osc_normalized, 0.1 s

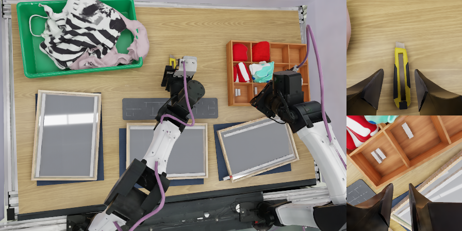R 399 -244 92, 36 -19 -91, -52 -85 -3, 24. L 520 41 45, 91 -2 -42, -3 -100 0, 47. Camera 304 199 864, 7 -18 -98, -2 -98 18

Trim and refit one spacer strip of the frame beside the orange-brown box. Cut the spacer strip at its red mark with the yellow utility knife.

[-0.079, -0.024, -0.021, 0.030, 0.023, -0.210, 0.50, -0.001, -0.004, -0.011, 0.000, 0.000, 0.000, -0.01]
